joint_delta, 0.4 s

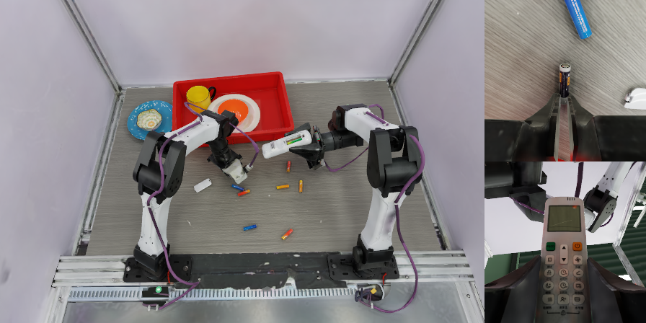R joints 6 115 81 -82 -83 63, 307 -100 215, -16 98 -10, -99 -16 0, 47. L joints -28 121 90 -64 16 113, 336 110 16, -21 -20 -96, -64 77 -2, 9. Camera -176 18 947, 50 3 -86, -1 -100 -4

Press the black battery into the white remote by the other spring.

R500500500500500500489 L496480523450484483491
